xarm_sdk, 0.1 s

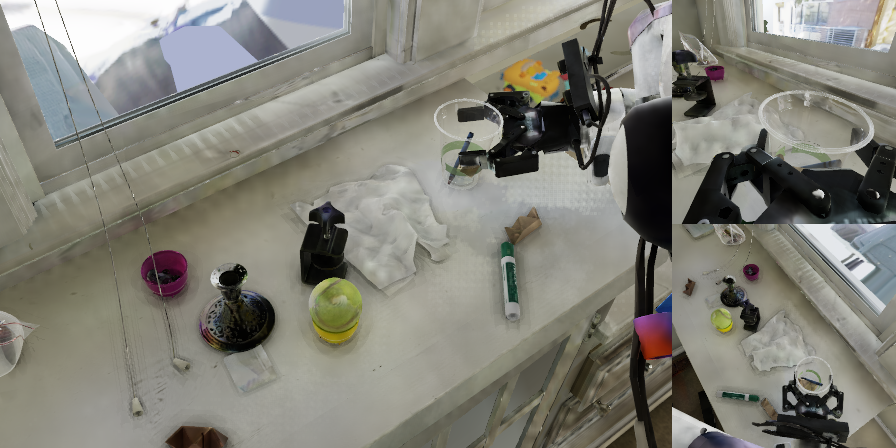R 635 -103 75, 46 86 -21, 88 -47 2, 88. Camera -6 360 744, 62 -26 -74, -39 -92 0
arm.set_servo_cartesian([634.7, -102.7, 74.6, 173.6, -77.7, 68.5])
arm.set_gripper_position(849)

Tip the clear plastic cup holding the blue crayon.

arm.set_servo_cartesian([625.3, -99.2, 99.5, 166.7, -76.5, 74.6])
arm.set_gripper_position(848)
